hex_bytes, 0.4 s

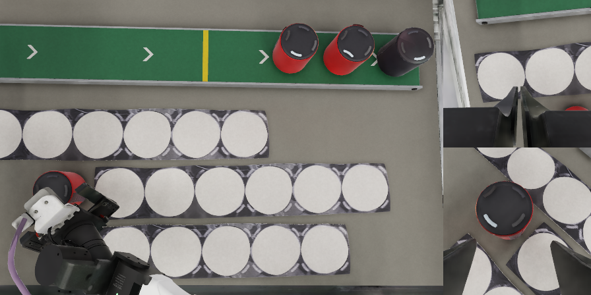R -265 754 -38, -59 51 62, 73 1 68, 91. L -437 728 122, 5 77 64, 100 0 -8, 5. Camera 878, 3 99 10, 100 -3 0

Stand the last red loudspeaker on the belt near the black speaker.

8207CD84281C8677F7001800800800800800800F39
